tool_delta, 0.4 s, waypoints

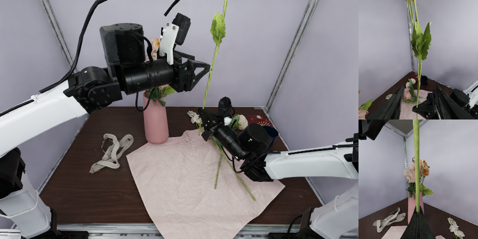R 77 343 455, -62 -32 71, 75 0 66, 1. L 47 165 415, 84 2 55, 54 3 -84, 58. Camera 667, 0 64 77, 100 -1 0

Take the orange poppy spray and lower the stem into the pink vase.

R500500500500500500499 L496502536501498504501
